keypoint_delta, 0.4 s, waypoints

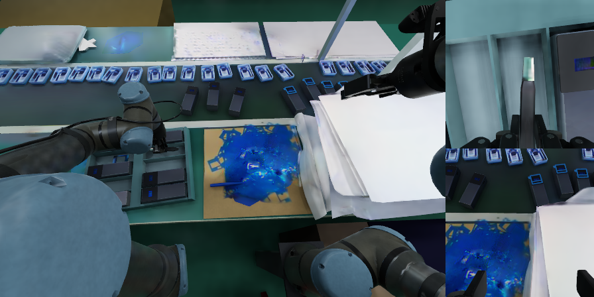R 330 322 319, -3 87 50, 100 -1 7, 88. L -237 688 371, 0 100 -1, -4 1 100, 18. Camera 750, 1 88 47, 100 -1 0

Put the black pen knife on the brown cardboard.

L569463504502499482500499518
